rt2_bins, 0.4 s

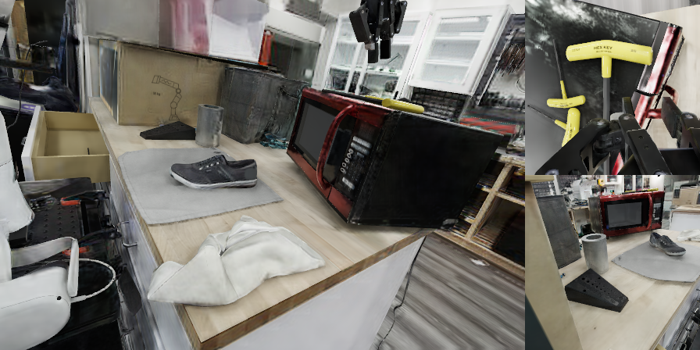R 674 -338 387, 34 -16 -93, -93 11 -36, 32. Camera 134 -662 310, 61 70 -37, 78 -60 18

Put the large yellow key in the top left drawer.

0 127 128 128 128 128 127 163
